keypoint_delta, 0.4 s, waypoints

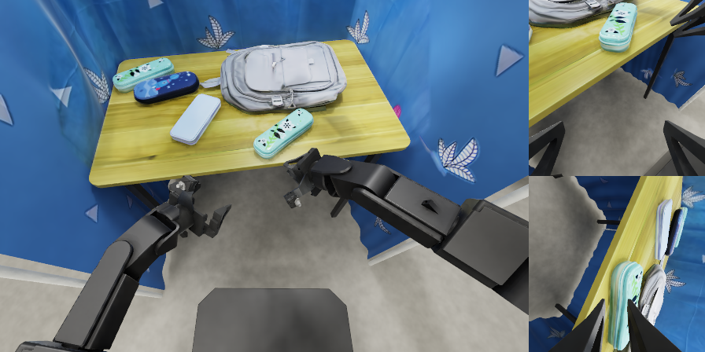R 62 524 329, -61 58 54, -44 -81 38, 21. L -135 536 249, 50 50 71, 82 -1 -57, 99. Base. Camera 599, -1 87 50, 100 1 0

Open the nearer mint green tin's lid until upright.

R499499500505506497501499502 L500501499500500502499499501 B520498489
